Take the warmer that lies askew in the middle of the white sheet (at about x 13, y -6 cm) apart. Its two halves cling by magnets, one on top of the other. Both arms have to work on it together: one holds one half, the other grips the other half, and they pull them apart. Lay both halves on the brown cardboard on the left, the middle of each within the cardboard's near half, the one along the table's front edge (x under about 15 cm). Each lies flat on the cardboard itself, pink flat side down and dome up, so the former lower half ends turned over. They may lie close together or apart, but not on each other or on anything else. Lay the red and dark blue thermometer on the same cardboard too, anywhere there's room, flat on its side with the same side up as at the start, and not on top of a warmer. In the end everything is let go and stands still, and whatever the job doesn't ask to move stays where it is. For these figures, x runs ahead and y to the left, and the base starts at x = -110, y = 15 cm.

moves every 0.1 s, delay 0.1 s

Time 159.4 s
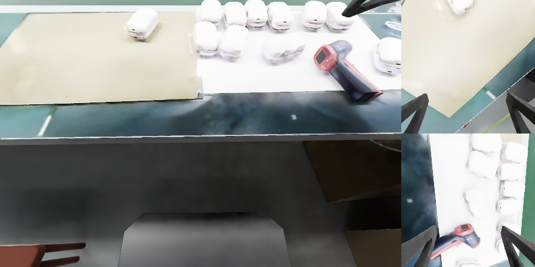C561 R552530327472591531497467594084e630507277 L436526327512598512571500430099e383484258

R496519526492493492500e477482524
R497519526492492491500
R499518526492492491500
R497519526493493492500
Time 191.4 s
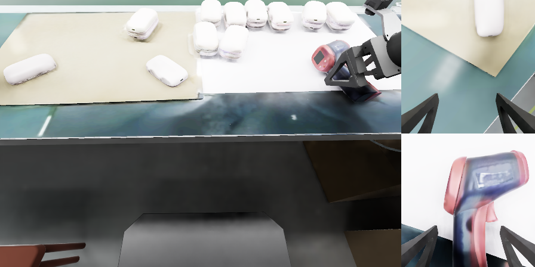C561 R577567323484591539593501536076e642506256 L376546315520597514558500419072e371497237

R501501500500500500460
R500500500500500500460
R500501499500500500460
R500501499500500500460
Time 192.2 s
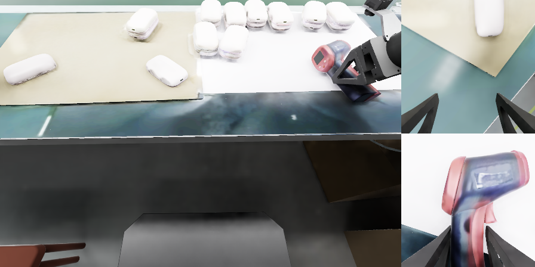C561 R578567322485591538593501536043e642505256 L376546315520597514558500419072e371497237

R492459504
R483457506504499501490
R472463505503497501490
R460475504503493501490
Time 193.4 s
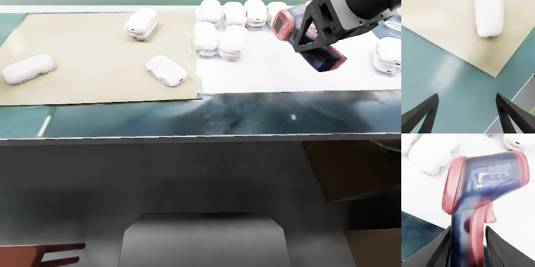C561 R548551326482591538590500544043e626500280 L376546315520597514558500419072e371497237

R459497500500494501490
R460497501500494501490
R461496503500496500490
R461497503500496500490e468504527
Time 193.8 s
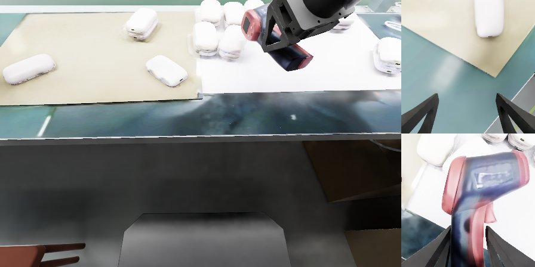C561 R533551326479591537587500550043e615499291 L376546315520597514558500419072e371497237

R459497502500495501490e467505525
R460498504500496502490
R462496504500496501490
R461496503500496501490
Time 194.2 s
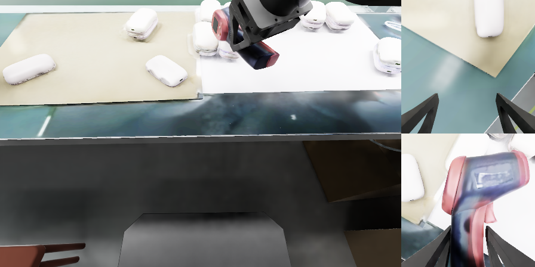C561 R519551326477591535584500555043e602500300 L376546315520597514558500419072e371497237

R461496503500496501490
R460497503500495500490
R461497503500496500490
R462497503500496501490
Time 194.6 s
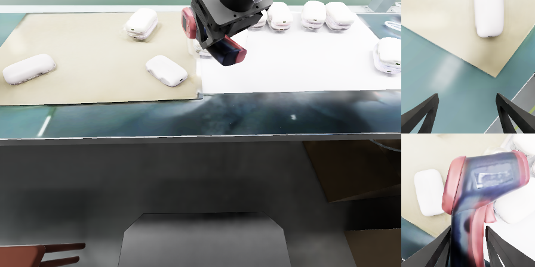C561 R505551327475591534581500559043e590500306 L376546315520597514558500419072e371497237

R462497503500496501490
R462497504499497501490
R460497503500496500490
R460496503500496500490
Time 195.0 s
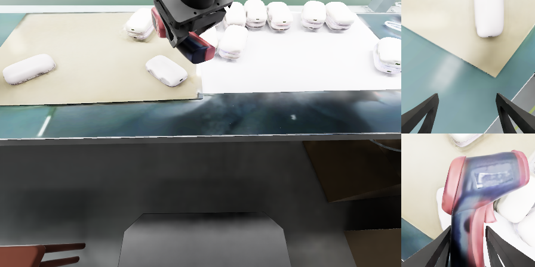C561 R491551328473591533577500563043e577500310 L376546315520597514558500419072e371497237

R462497503500497500490
R463497504500497501490e467503505
R463497503500496501490e467504504
R461497504500497501490
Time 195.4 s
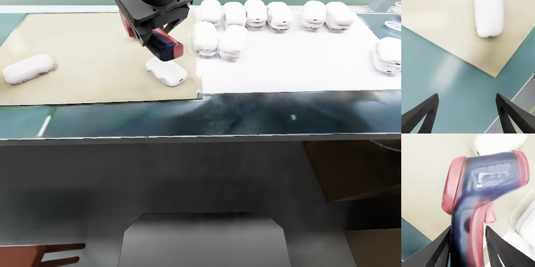C561 R477551329472591531573500568043e564500312 L376546315520597514558500419072e371497237

R461495504500497501490
R460494504501497501490
R462495505501497501490
R463499505
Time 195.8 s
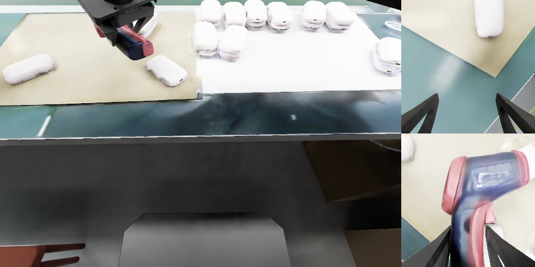C561 R462551329470591528570501572043e551501312 L376546315520597514558500419072e371497237

R464504505501499500490
R470515503
R478521502
R489520501
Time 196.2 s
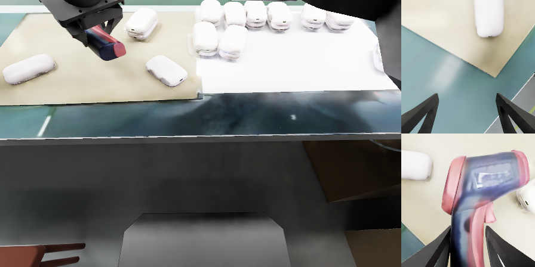C561 R450554330468590528568501573043e540503311 L376546315520597514558500419072e371497237

R494516502
R495512501
R496512498
R496511497e497512501
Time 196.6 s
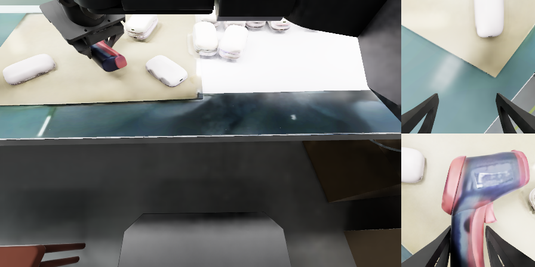C561 R448561331469591528569501573043e538508311 L376546315520597514558500419072e371497237

R496508498e497510500
R495505496
R495502496
R495503497
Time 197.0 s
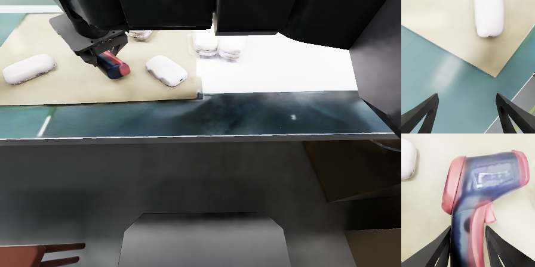C561 R448565332469591529569500573043e537512311 L376546315520597514558500419072e371497237

R496506497
R496507497
R496503497
R497501498
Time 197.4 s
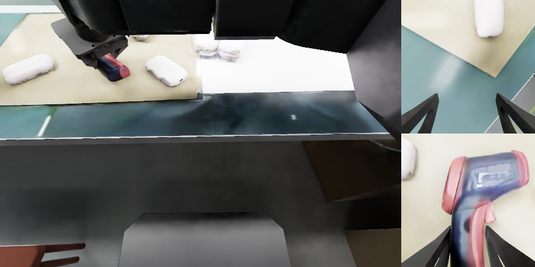C561 R448566331469591528569501573043e537513311 L376546315520597514558500419072e371497237

R497501498
R497500498
R497500498
R497501498
R497500498
R497500498
R497500498
R498500498
hold
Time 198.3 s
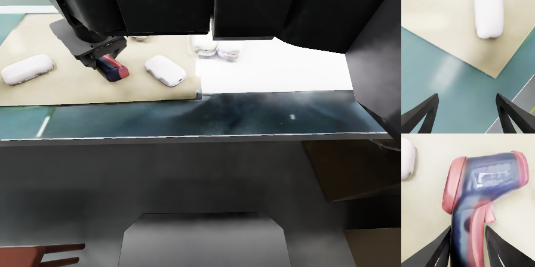C561 R447566331469591529569501573043e537513311 L376546315520597514558500419072e371497237

hold
hold
R500500499500499500527
R500500499500499500527
R500500499500500500524
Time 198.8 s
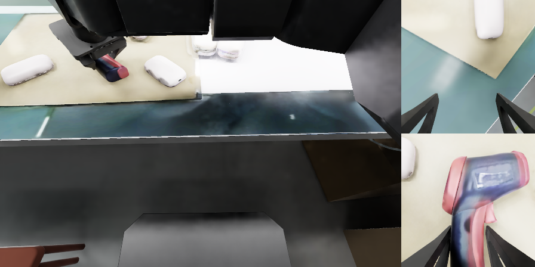C559 R447566334469591529569500573053e536513313 L376546319520597514558500418072e370497241

R502499501499501501506
R502499502
R502499503
R503500503
R505491499
R507481495
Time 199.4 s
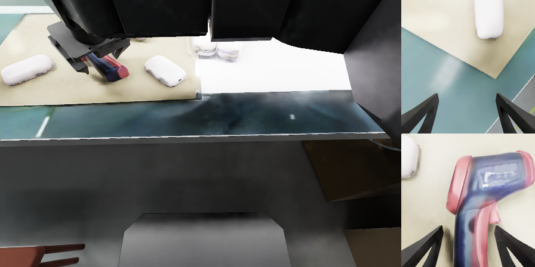C559 R446567333469591529568500573067e536512313 L376546319520597514558500418072e370497241

R509469493
R512460495
R512456496
R512459494
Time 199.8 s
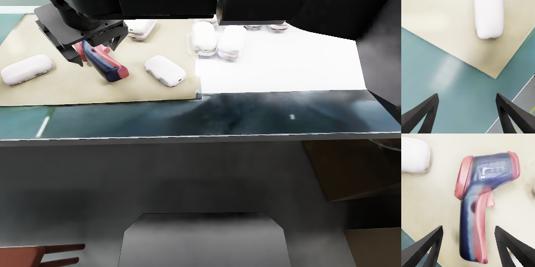C559 R449557330469591528569501573067e538507313 L376546319520597514558500418072e370497241

R510464494
R510467496
R507479499
R505489501
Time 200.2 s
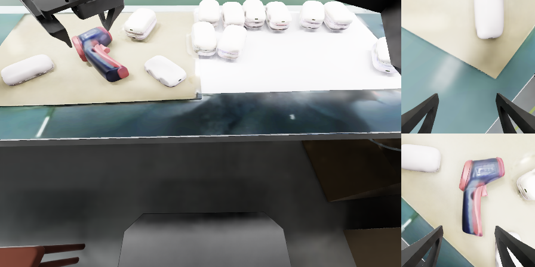C559 R452546327469591528568501573067e541500313 L376546319520597514558500418072e370497241

R504496501
R504496502
R504496503
R504496503
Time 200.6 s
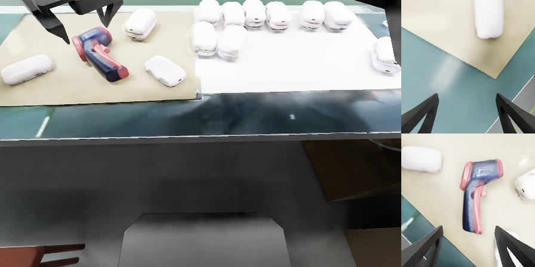C559 R452545327468591528568501573067e542499313 L376546319520597514558500418072e370497241

R503496502
R501496500
R500497500
hold
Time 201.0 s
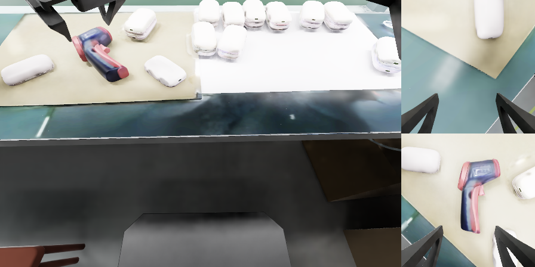C559 R453544327468591528568501573067e543499313 L376546319520597514558500418072e370497241

hold
hold
hold
hold
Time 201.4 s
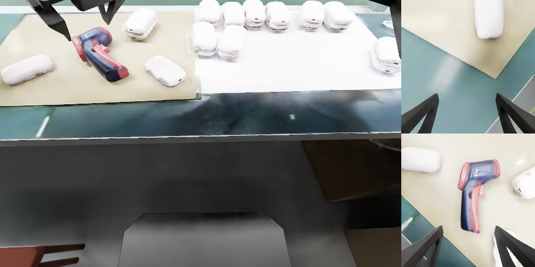C559 R453544327468591528568501573067e543499313 L376546319520597514558500418072e370497241

hold
hold
hold
hold
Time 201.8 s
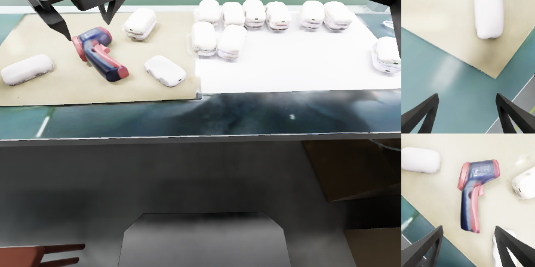C559 R453544327468591528568501573067e543499313 L376546319520597514558500418072e370497241

hold
hold
hold
hold
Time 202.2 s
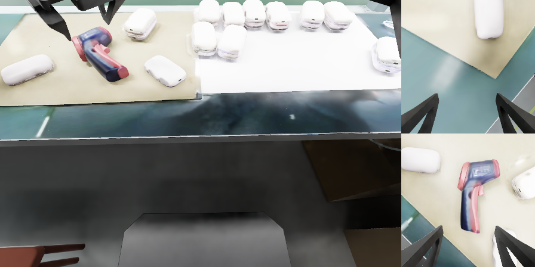C559 R453544327468591528568501573067e543499313 L376546319520597514558500418072e370497241

done
